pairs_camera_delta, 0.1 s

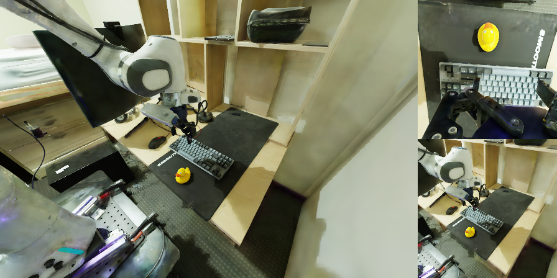R -114 0 571, 1 76 64, -81 -37 45, 88. Camera 552, -1 -76 -65

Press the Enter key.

position x=+2 y=-2 z=+1 rotation rx=-0.1 ry=-0.1 rz=+0.1 grip=+1
